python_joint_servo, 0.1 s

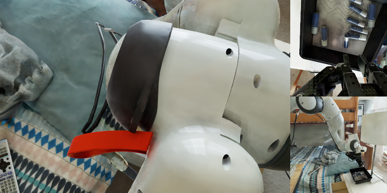R joints -2 51 10 -97 -39 161 33, 707 108 269, 28 -5 -96, -10 99 -8, 22. Camera 135 13 1123, 38 15 -91, 36 -93 0
arm.servo_j([-0.032, 0.889, 0.170, -1.698, -0.679, 2.803, 0.582])
arm.gripper.move(0.022)

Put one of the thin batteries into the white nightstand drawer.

arm.servo_j([-0.032, 0.901, 0.169, -1.686, -0.679, 2.802, 0.579])
